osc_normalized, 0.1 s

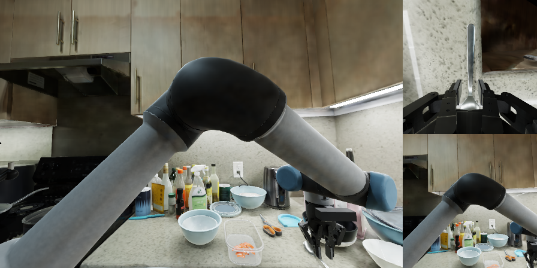R 684 -304 46, -1 -1 -100, -44 90 0, 26. Camera 62 -241 398, 85 53 7, 53 -85 -3

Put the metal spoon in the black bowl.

[0.001, 0.000, -0.020, 0.000, 0.000, 0.000, 0.39]
